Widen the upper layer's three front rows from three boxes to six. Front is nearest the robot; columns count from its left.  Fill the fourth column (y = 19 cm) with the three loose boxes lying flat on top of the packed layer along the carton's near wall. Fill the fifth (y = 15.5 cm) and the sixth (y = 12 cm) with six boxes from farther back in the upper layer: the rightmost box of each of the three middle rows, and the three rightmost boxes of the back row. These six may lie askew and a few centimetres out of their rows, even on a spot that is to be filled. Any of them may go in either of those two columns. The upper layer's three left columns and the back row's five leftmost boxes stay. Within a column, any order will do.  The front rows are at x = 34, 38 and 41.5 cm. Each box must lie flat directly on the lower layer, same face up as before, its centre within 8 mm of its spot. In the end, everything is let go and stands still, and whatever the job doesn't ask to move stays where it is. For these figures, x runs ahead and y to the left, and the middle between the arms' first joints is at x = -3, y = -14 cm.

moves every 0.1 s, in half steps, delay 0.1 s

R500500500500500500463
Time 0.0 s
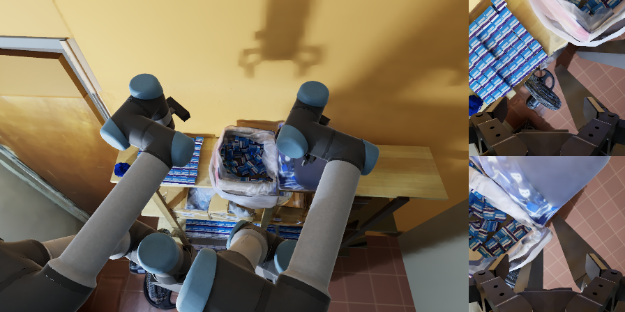C559 R548698367501600498573498431085 L445697375502600502571500429085

R500500500500500500463
R500500500500500500463
hold
R500500500500500500471
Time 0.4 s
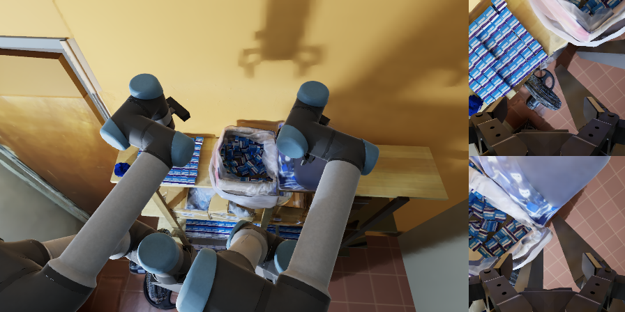C559 R548698367501600498573498431070 L445697375502600502571500429085

R500500500500500500486
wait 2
L492500501500498500500
L470500501500490500500
L435500502500478500500
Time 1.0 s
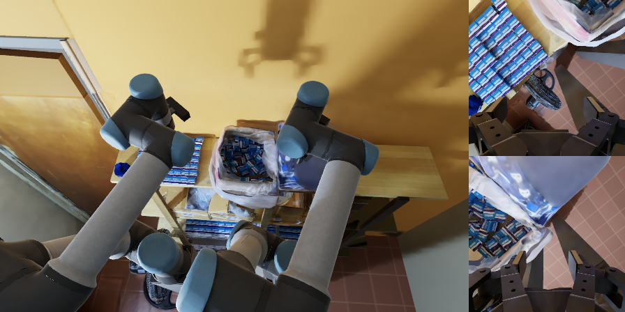C559 R548698367501600498573498431048 L445697375502600502571500429085

L394500497500462500500
L352500490500448500500
L316500477500436500500
L287500458500424500500
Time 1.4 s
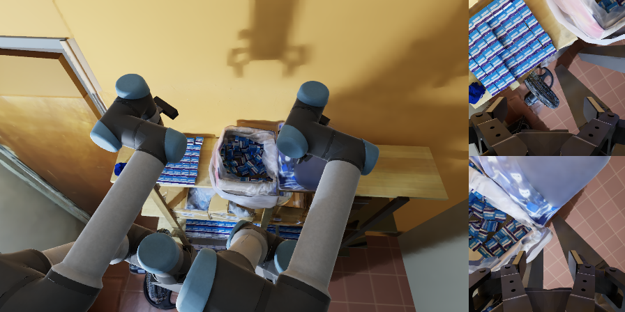C559 R548698367501600498573498431048 L434697375502600502579500439085

L269500433500416500500
L261500408500410500500
L316500419500430500500
L323500401500430500500
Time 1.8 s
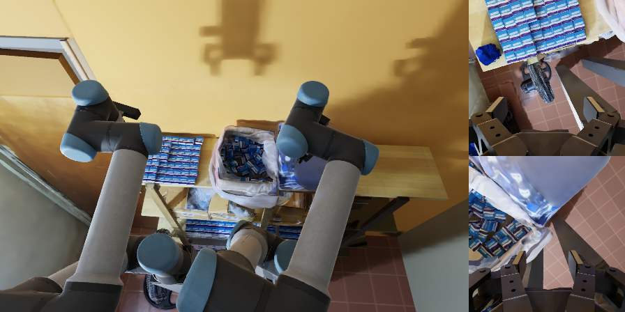C559 R548698367501600498573498431048 L407697368501600502595500468085

L332500385500430500500
L334500368500426500500
L343500357500426500500
L363500359500432500500
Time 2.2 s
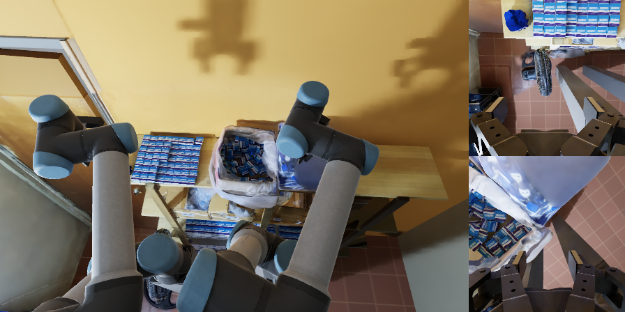C559 R548698367501600498573498431048 L387697356500600502600500497085

L391500373500442500500
L421500402500456500500
L452500434500472500500
L473500461500484500500
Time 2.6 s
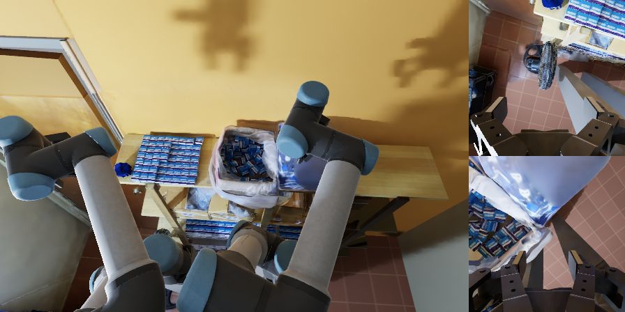C559 R548698367501600498573498431048 L372697341500600502597500522085

L486500480500492500500
L492500491
L497500495
hold
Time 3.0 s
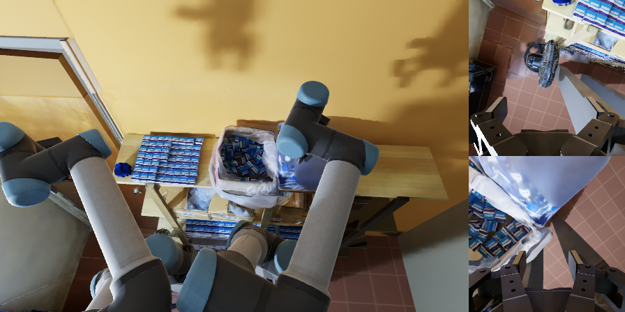C559 R548698367501600498573498431048 L370697337499600502596500527085

hold
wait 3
R495508509
R478534531500494500500
R452570561500488500500
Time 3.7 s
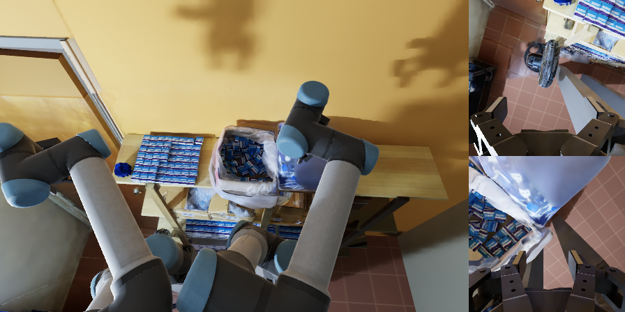C559 R548698368501600498573498431048 L370697337499600502596500528085

R417616589502480501500
R375658603502474501500
R337690602502468501500
R362656573502474501500
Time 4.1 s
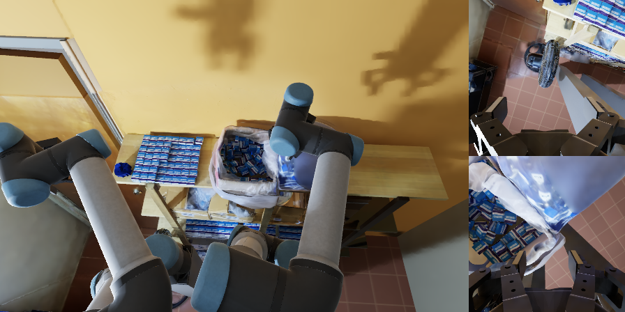C559 R540709377501600499577499437048 L370697337499600502596500527085

R345664556502474501500
R342662532500476503500
R344656515500476503500
R367630503499480502500
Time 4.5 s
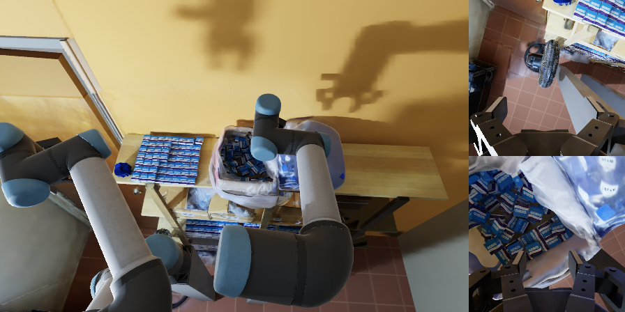C559 R522729386501600500584500446048 L370697337499600502596500527085

R406592495499486502500
R443558492499492502500
R468532494
R484518494
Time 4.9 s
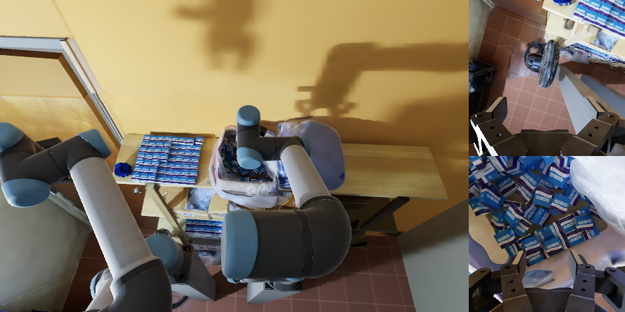C559 R509741386500600500587500451048 L370697337499600502596500527085

R491510495
R495508496
R497506497
R500504497
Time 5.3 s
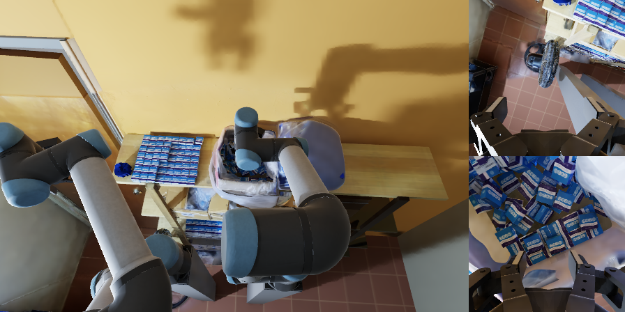C559 R508743386500600500588500452048 L370697337499600502596500527085

hold
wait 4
R501510498498494499500
R501544493490480499500
R503590481480460501500
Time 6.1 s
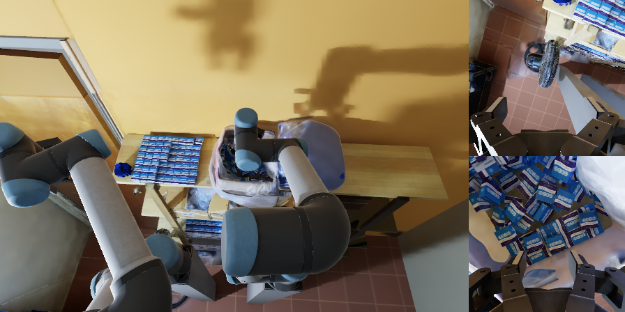C559 R508743386500600499588500453048 L370697337499600502596500527085

R503632466470440503500
R502660452465426507500
R503660444465426509500
R504634447470438511500
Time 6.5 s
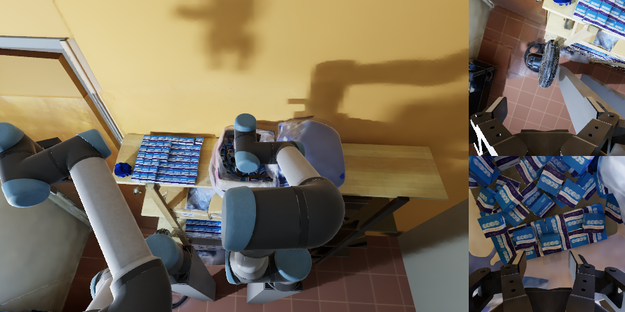C559 R508757382500599489596497473048 L370697337499600502596500527085

R505594461479456508500
R503556476488474505500
R503530487495486503500
R502514494496494502500
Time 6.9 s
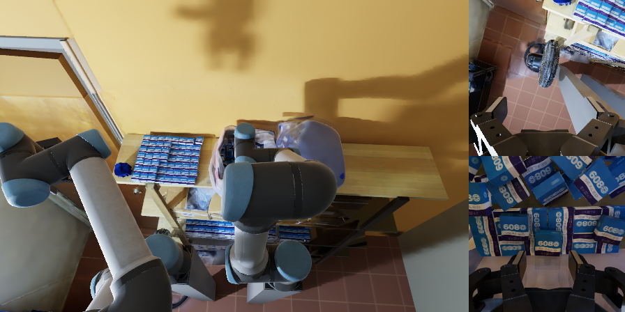C559 R508770377500598479600499494048 L370697337499600502596500527085

R501508498
R500504500
hold
hold
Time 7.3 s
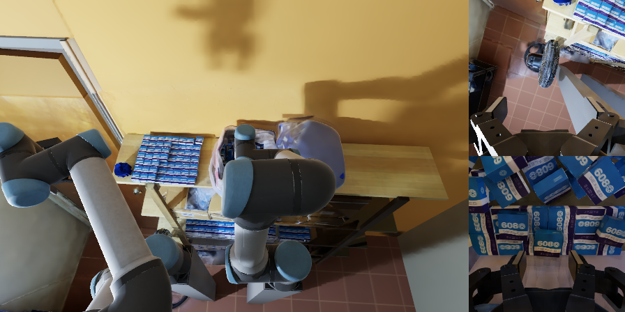C559 R508771376500597478600499496048 L370697337499600502596500527085

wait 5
R501514498
R502540491502502501500
R502554489
R502548489
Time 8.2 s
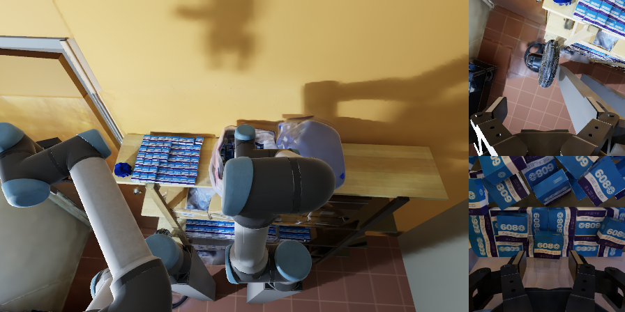C559 R508773377500597478600499495048 L370697337499600502596500527085

R501536490
R501522493
R500512494
R501506496
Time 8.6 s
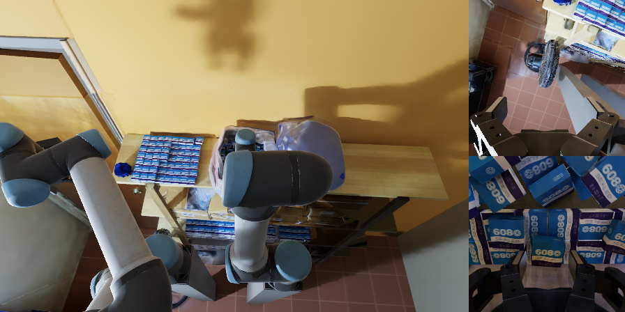C559 R508777376499598478600500495048 L370697337499600502596500527085

R501504496
R500502497
hold
hold
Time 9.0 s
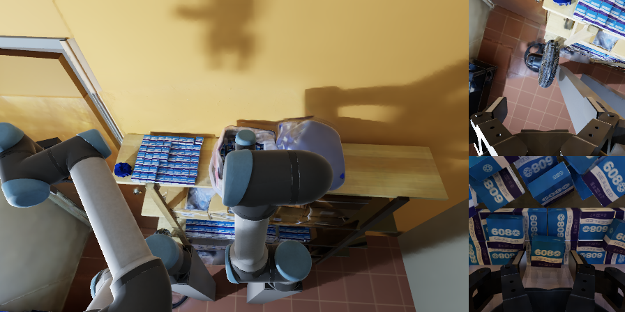C559 R508778375499598478600500495048 L370697337499600502596500527085

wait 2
R500500500500500500460
R500500500500500500460
R500500500500500500460
hold
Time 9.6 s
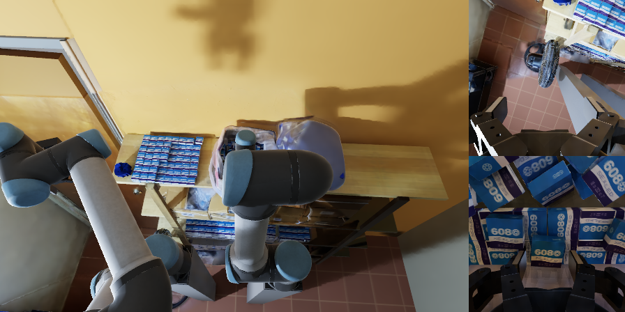C559 R508778375499598478600500495044 L370697337499600502596500527085

R500500500500500500460
R501494498500500500467
R502472504500500500468
R501450508500500500468
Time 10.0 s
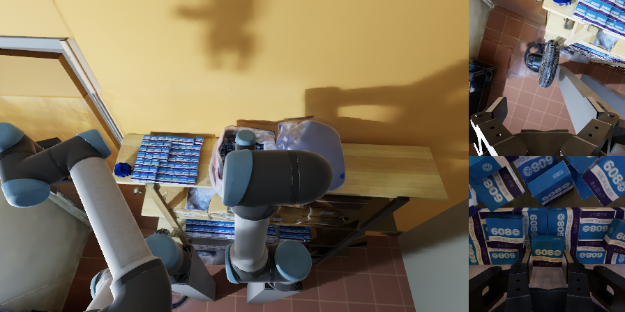C559 R508778375499598478600500495032 L370697337499600502596500527085

R501410514
R501376517
R501350520
R501332520
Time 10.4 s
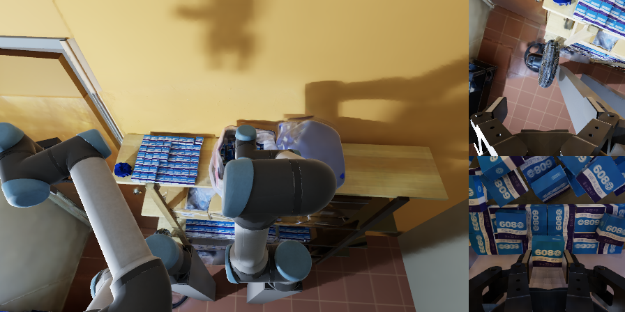C559 R508769376499597478600500495032 L370697337499600502596500527085

R483326517
R461324514
R462364510
R449364506
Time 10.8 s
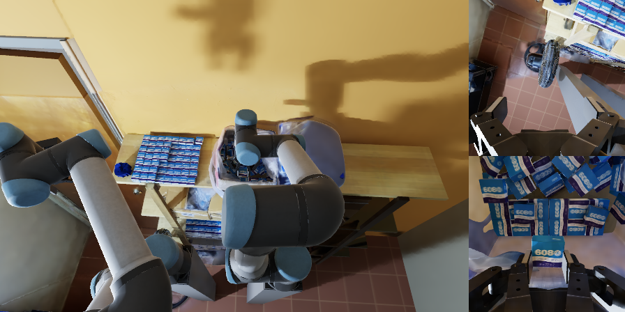C559 R507750378499597478600500494032 L370697337499600502596500527085

R439362505
R451392505
R463420502
R477450502
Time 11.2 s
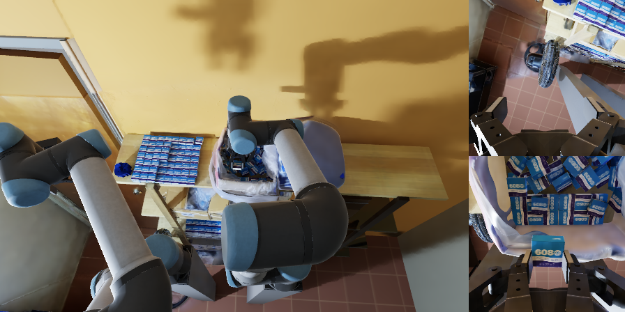C559 R501735379499597478600500494032 L370697337499600502596500527085

R487472499
R493484499
R496490499
R497492500
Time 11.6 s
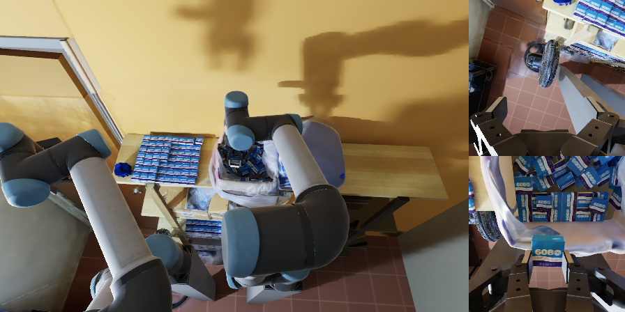C559 R499731379499597478600500494032 L370697337499600502596500527085

R499494502
hold
hold
hold
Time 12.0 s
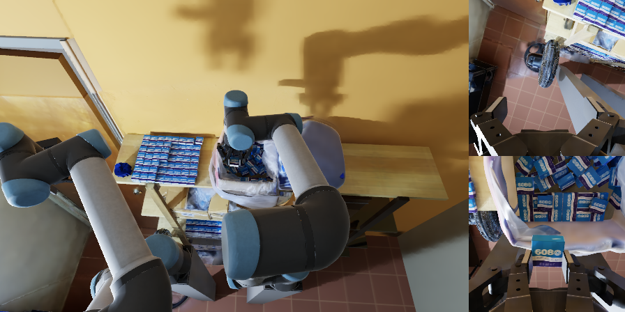C559 R499730379499598478600500495032 L370697337499600502596500527085

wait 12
R495504503500494500490
R477510514502480501490
R450518533503460500490
R413530554504434501490
R373546569504410501490
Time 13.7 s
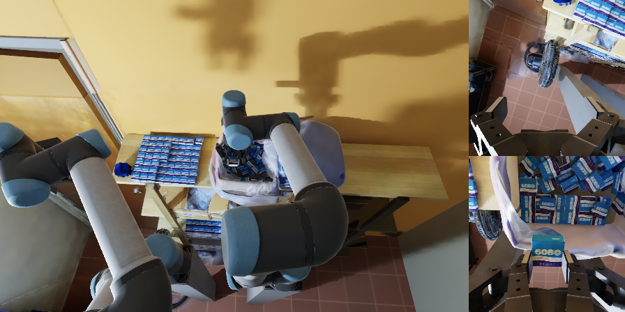C559 R497732381500598478600500502032 L370697337499600502596500527085

R328564578504388501490
R290584576504370501490
R254606566504356501490
R299586545503386500490
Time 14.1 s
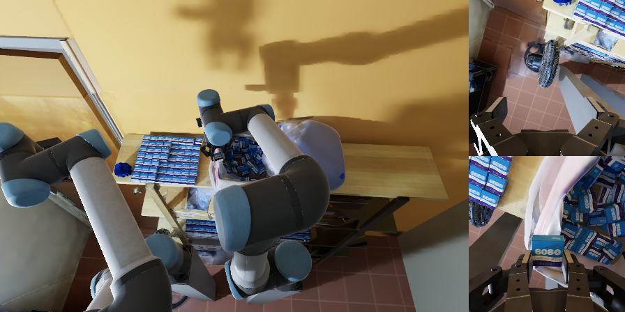C559 R479739390508598482590500543032 L370697337499600502596500527085

R282602527503384500490
R269614506501382498490
R316592498500406500490
R300604482498400499490
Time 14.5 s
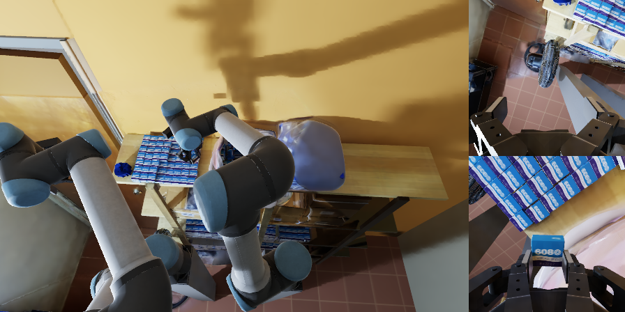C559 R453751394516598489558500581032 L370697337499600502596500527085

R299610465500400497490
R298616454500402497490
R317610449500410497490
R355588453500430497490
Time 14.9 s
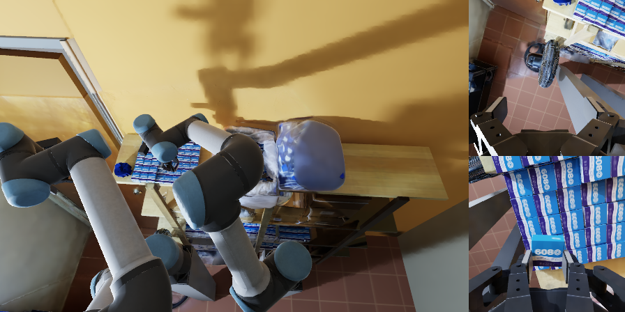C559 R430764391520598496521500598032 L370697337499600502596500527085

R403558465500454497490
R440534477501472498490
R468516488500486500490
R483506493500492500490
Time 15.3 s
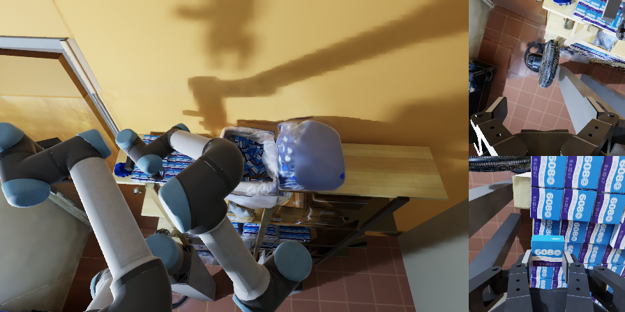C559 R417773387522598500498500600032 L370697337499600502596500527085

R490502496
R491500498
R494498498
R496498499
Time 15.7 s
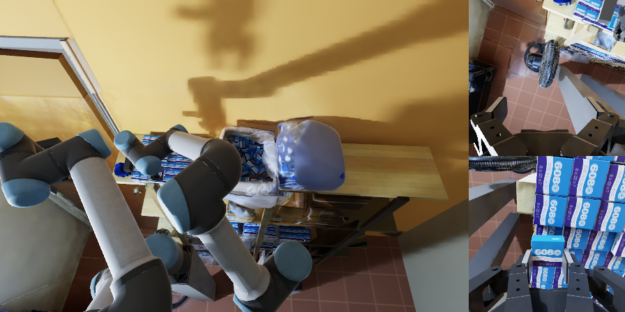C559 R415773386522598501496500600032 L370697337499600502596500527085

hold
hold
hold
hold
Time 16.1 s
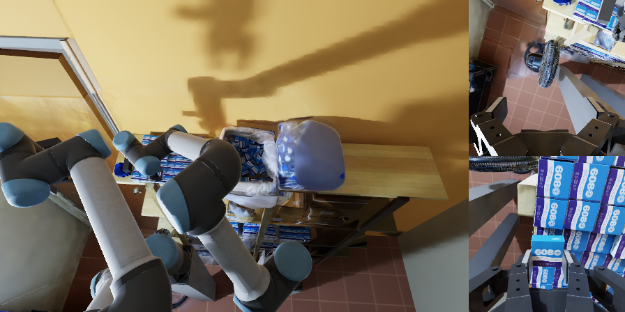C559 R415773386521598501495500600032 L370697337499600502596500527085

hold
R501512498500504500490
R501534498500512500490
R501544498500516500490
R501540498500514500490
R501530498500510500490
R503518500
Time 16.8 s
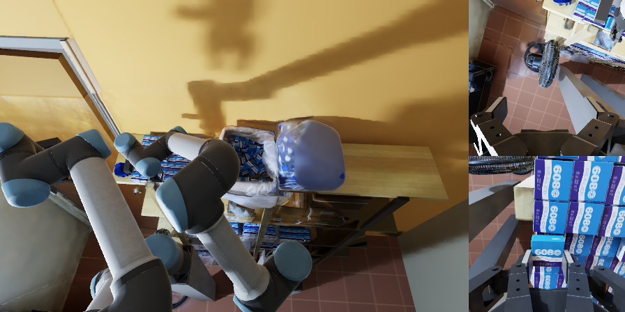C559 R414777386522598500500500600032 L370697337499600502596500527085

R503510500
R503506500
hold
hold
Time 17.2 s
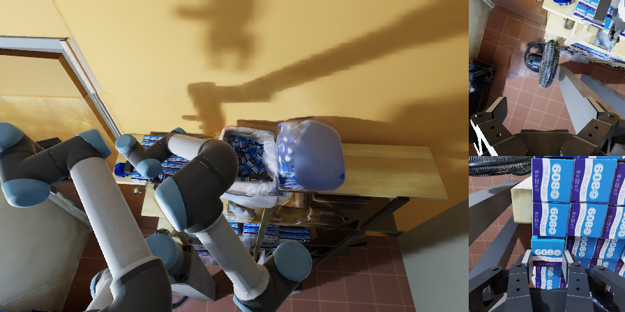C559 R415779386522598499502500600032 L370697337499600502596500527085

hold
hold
R499496502
R499496502
R499496502
R499496502
R499496502
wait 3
R499498502500500500516
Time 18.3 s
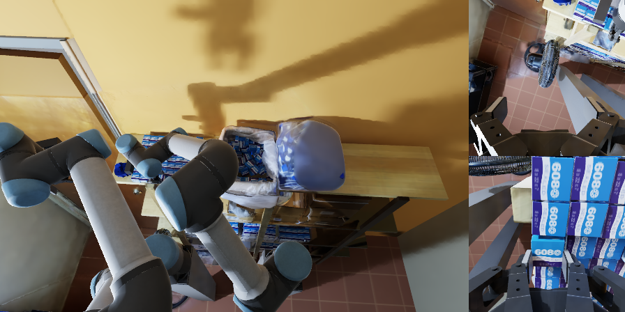C559 R415779386522598499502500600032 L370697337499600502596500527085

R500498500500500500516
R500498500500500500516
R500498500500500500516
R500476500500500500516
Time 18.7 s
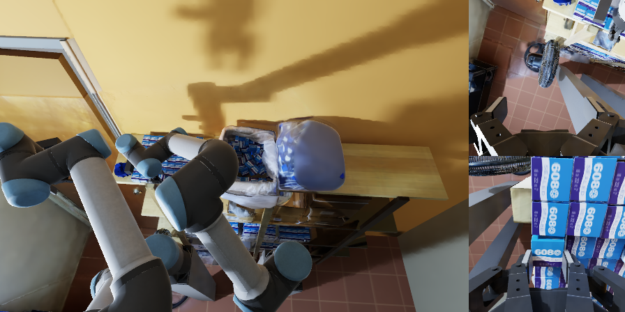C559 R415779386522598499502500600039 L370697337499600502596500527085

R500456500
R504432501502512507500
R508416499502522513500
R513406501505534518500
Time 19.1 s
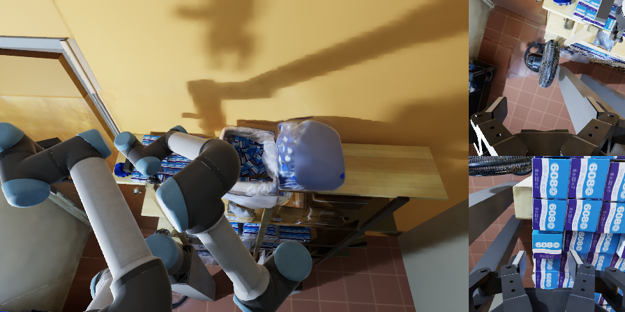C559 R415774386521598499503500600048 L370697337499600502596500527085

R517402499506540521500
R520400499506544524500
R520400499505546525500
R520400499505548525500
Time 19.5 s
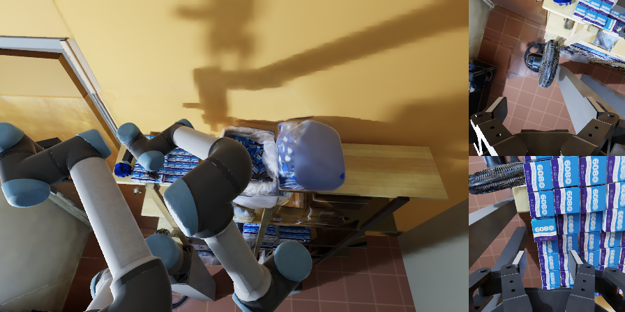C559 R416763386513599499518499598048 L370697337499600502596500527085

R520398499505548525500
R514424499504536520500
R511448499502526513500
R507472498502514507500
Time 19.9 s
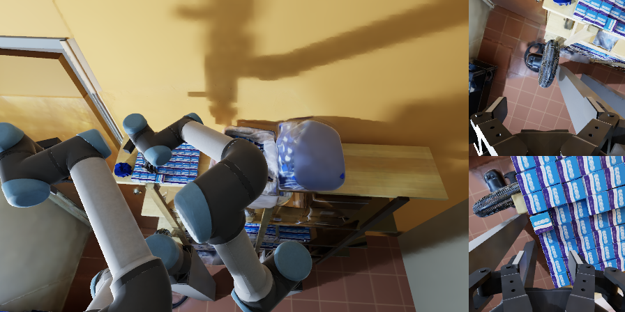C559 R419751386503600500536499593048 L370697337499600502596500527085

R504488498502508504500
R501496498
hold
hold
